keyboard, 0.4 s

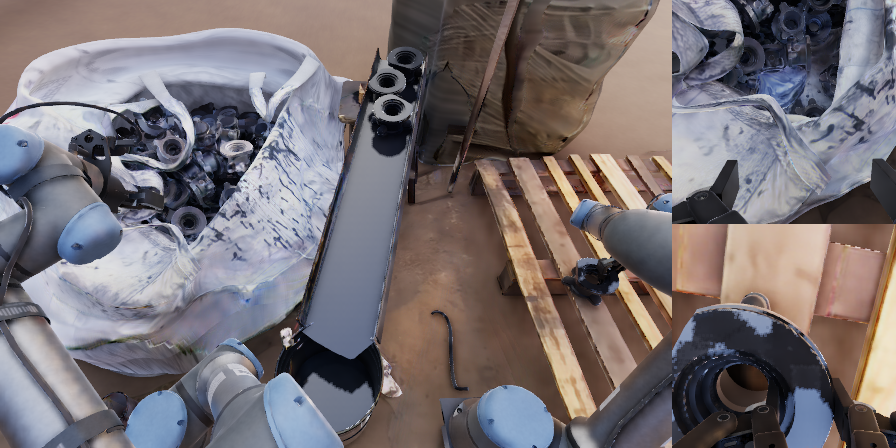R 813 931 548, 5 100 0, 98 -5 19, 36. L -428 540 487, -3 88 48, 100 2 3, 88. Camera 1148, -2 78 63, 100 2 0

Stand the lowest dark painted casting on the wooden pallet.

R> d2 f4 j2 x35
